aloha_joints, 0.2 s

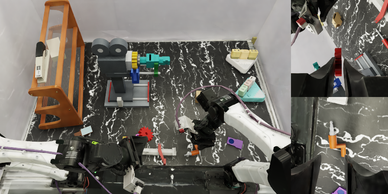R joints 27 71 48 -66 -30 -70, 128 -176 82, -22 45 -87, 97 16 -16, 40. L joints -92 46 42 -28 -20 80, 81 31 213, 31 -79 -52, -15 50 -85, 12. Camera -172 -4 921, 52 4 -85, 2 -100 -4
[-1.599, 0.809, 0.724, -0.488, -0.353, 1.403, 0.14, 0.474, 1.243, 0.833, -1.151, -0.530, -1.220, 0.46]

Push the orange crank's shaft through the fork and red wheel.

[-1.599, 0.809, 0.724, -0.488, -0.353, 1.403, 0.01, 0.454, 1.208, 0.774, -1.143, -0.533, -1.334, 0.45]
